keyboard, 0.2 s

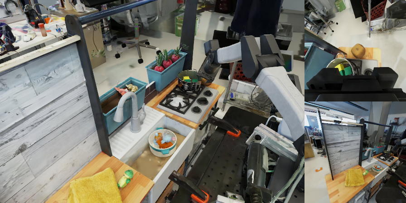R 260 576 920, 8 71 70, 87 30 -39, 34. Camera 777, 0 61 79, 100 0 0

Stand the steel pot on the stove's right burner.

> d4 r23 s17 z8
